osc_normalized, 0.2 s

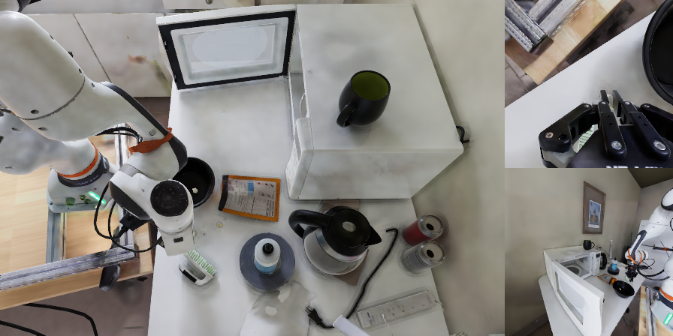R 212 -208 63, -14 15 -98, 70 72 1, 13. Camera 357 -515 960, 11 45 -89, 97 -24 0

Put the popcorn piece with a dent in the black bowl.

[0.000, 0.003, -0.001, 0.000, 0.000, 0.000, 0.70]
